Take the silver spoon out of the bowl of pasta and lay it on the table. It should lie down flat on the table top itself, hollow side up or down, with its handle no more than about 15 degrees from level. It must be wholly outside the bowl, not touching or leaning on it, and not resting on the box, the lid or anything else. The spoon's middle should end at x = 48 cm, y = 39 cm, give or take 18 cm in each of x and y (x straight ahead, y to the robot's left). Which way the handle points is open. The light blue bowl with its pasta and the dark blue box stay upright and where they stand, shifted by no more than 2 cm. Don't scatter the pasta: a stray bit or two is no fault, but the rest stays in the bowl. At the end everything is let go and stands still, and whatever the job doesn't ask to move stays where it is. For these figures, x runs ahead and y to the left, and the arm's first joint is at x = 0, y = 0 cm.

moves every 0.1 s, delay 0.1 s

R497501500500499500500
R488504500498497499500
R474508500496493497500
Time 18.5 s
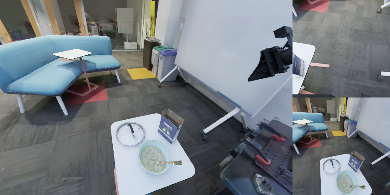C536 R619545362462568563585500552073

R455515497493489495500
R440528493490485491500
R431540484487483488500
R426548475487482485500
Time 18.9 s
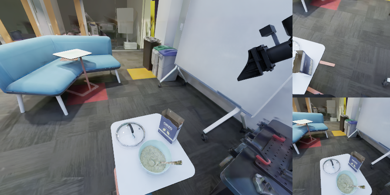C536 R603547361455571554577500564073

R423555464487482482500
R424562452488481480500
R428569441489481478500
R436575431491481477500
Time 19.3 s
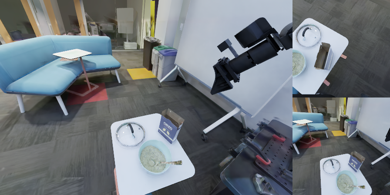C536 R572561349453581535558498582073

R446578425493481476500
R458578422495482476500
R470575424497484477500
R483570430499486479500
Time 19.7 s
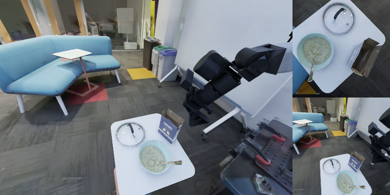C536 R549583323461590519534495594073

R494562441501489481500
R503551455502492483500
R509538473502496486500
R513525490502500489500
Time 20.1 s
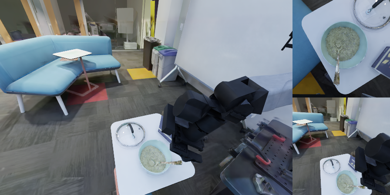C536 R542599302470594513518492598073

R514517499501501491500
R514515504501502492500
R514515504501502492500
R515516504501502491500
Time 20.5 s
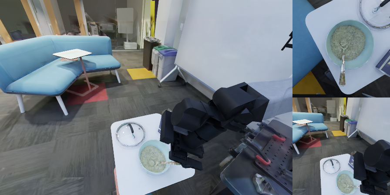C536 R541600300471595513516492598073

R515516504501502491500
R513515503501502492500
R511512503501502494500
R507505502500501497500
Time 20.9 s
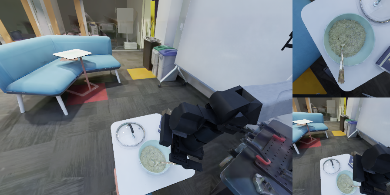C536 R544603300477596514517490598073

R502500502
hold
hold
hold
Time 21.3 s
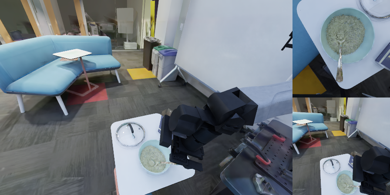C536 R545604301479597514517489598073

hold
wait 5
R497509500500500500467
R495519500500500500467
R492531502500501501480
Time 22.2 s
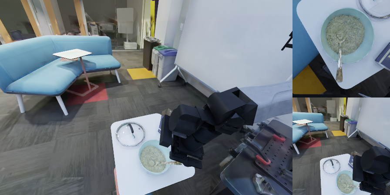C536 R545604301479597514517489598049

R490539503
R491540503
R493536503
R493530504
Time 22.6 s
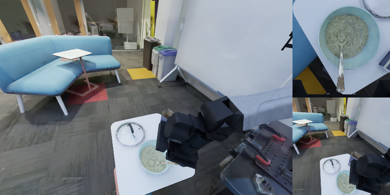C536 R544612301479597514517489598040

R492525504
R493523504
R494520503
R494518503
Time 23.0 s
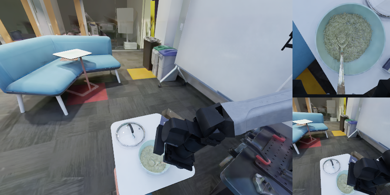C536 R543617302479597515518489598040

R494517503
R493518504
R493517504
R494515503
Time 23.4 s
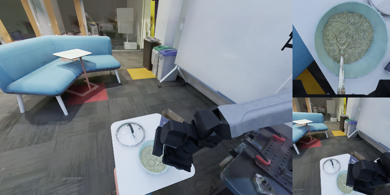C536 R542620302479597515518489598040

R493512503
R492509502
R492508502
R493508502
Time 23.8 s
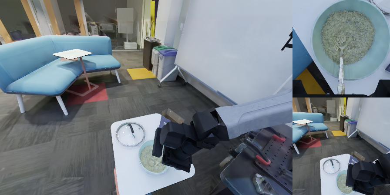C536 R543622302479597515518489598040

R493508502
R494507502
R494502502
R493498501
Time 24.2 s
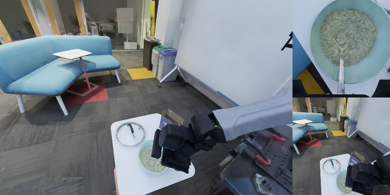C536 R542624303480597515518489598040

R494496500
R497498500
hold
R503501499
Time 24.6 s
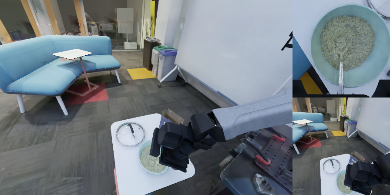C536 R540624303477596515519489598040

R503501499
R503501499
R503501499
R503501499
R503501499
R503501499
R503501499
R503501499500500498460
R503501499500500498460
R503501499500500499474
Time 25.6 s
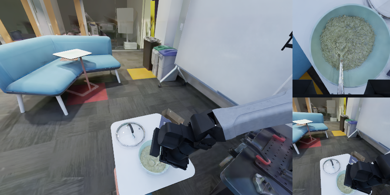C536 R540624303477596515519489598019

R503501499500500498488
R503501499500500498488
R503501499500500498488
R501496499500500499490
R500492500500500500490
R502483500
R503474499
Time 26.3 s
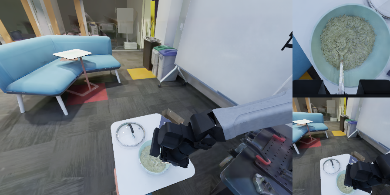C536 R540624303477596515519489598012

R503463499
R502452499500500502490
R496444500501500506490
R488439501501500510490
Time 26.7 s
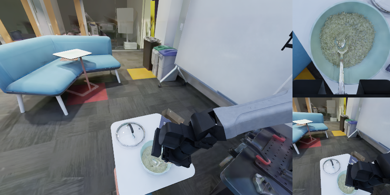C536 R543623303481597514519489598012

R483445501501500512490
R484454501501500511490
R487464501501500509490
R489470501501500508490
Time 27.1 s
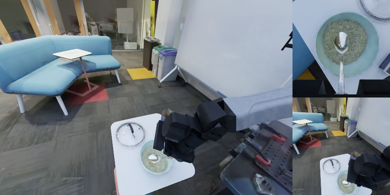C536 R542613303478596515519489598012

R489471501501500508490
R489471501501500508490
R489471501501500508490
R489471501501500508490
R490473501501500507490
R492480500501500506490
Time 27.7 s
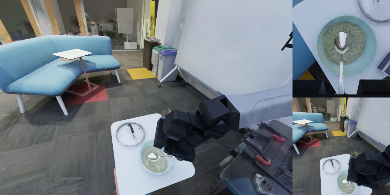C536 R541610303475596515519490598012

R495491500500500503490
hold
R500506500
R500506500
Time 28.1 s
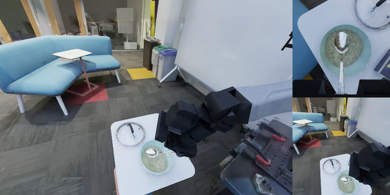C536 R539604303471594515520490598012

R500506500
R500506500
R500506500
R500506500
R500506500
R500505500
R500505500
R502502504502503503490
R504498508503505506490
R508493516506508511490
R506476525509511518490
R498461535512514527490
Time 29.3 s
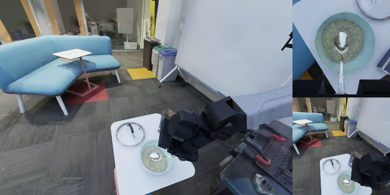C536 R545612304474595517521489597012

R490456542514516533490
R489469545514516533490
R493486545514515531490
R494492537511512525490
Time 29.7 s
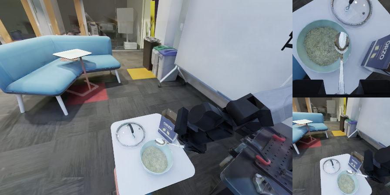C536 R549608314457585530535485592012

R494501531509510521490
R489503527508509520490
R488509527508508520490
R491507522507507515490
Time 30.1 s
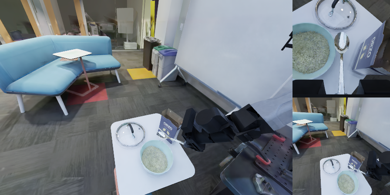C536 R552614321450577539543484589012

R496519519505506511490
R499528515504505508490
R501536514504505507490
R503528512503504504490
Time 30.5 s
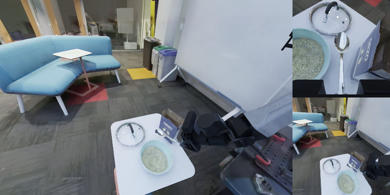C536 R551621325443569544549486586012

R502524511503504504490
R498517511503504505490
R496517511503503505490
R499516510502503503490
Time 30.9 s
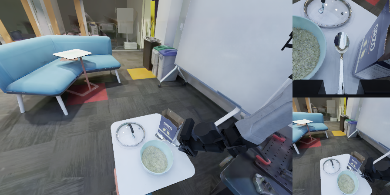C536 R552630326442568545550486585012

R499513509502503503490
R497508509502503503490
R495506508502503504490
R496505508502503503490
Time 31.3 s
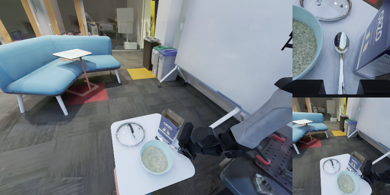C536 R553637327442568545551486585012

R495505508502503503490
R495504508502503503490
R494504509502503503490
R493501509502503503490
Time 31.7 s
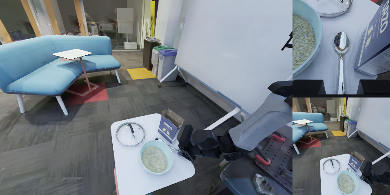C536 R554641327442568545551486585012

R493498509502502503490
R495498508502502502490
R495498508502503502490
R495498508502503502490
R495498508502503502490
R495498508502502502490
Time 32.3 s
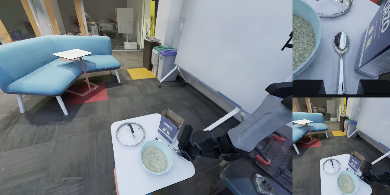C536 R553641327442567546551486585012

R496498506
R498498505
R499498504
R500498502
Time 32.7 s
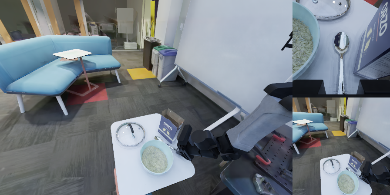C536 R552641328441565548552486584012

R500499500
hold
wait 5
R499499499500500500516
R499499499500500500516
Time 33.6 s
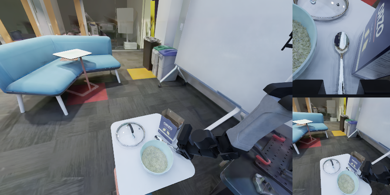C536 R552641329442565548553486583012

R499499499500500500516
hold
hold
hold
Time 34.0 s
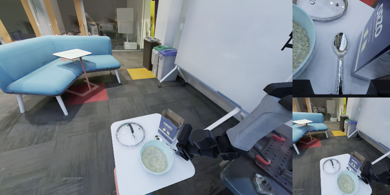C536 R552641329442565549553485583029

R497494500
R495489500499500501500
R494480500
R494472500
R497460498
R498452496
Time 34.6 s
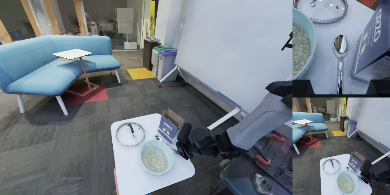C536 R551638330442565549554485583029

R505455493499499500540
R516465490499500498540
R522483488498500494531
R523495488497500492509
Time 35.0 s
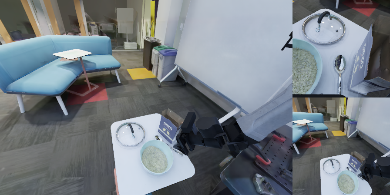C536 R547622330437560550554488583067

R520501490498500493500
R518501492498500494500
R515500493498500495500
R512498493499500496500
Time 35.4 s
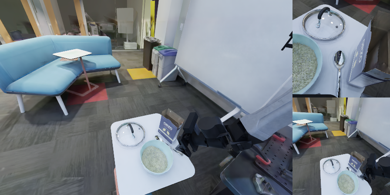C536 R550623329439562549554487583072

R511496494499500497500
R510496494
R508496495
R505499497
